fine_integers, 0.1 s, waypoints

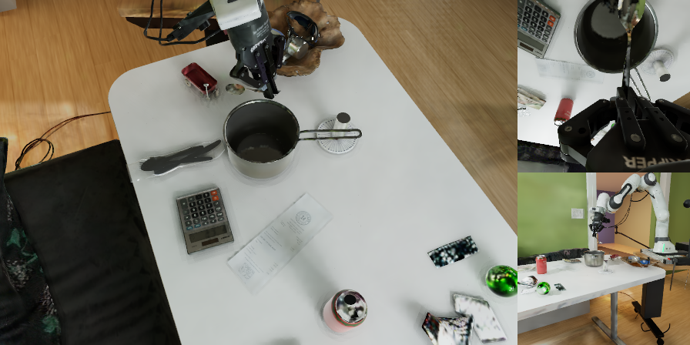R 645 155 244, 27 31 -91, -79 62 -2, 11. Camera 1125 140 823, -46 0 -89, -2 100 1
64493,15547,24420,-12081,24637,2299,1052

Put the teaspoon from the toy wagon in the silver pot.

67027,17466,18486,-11965,24391,2786,38
